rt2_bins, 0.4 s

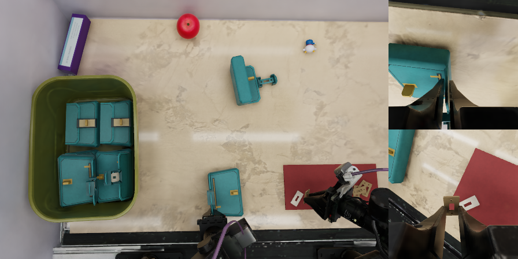R 199 -162 101, 42 56 -71, 41 -82 -41, 20. L 151 117 65, 6 -8 -99, -7 99 -9, 3. Camera 307 199 870, 12 -4 -99, -1 -100 4

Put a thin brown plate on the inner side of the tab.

0 129 164 136 143 92 170 255 128 128 128 128 128 128 255
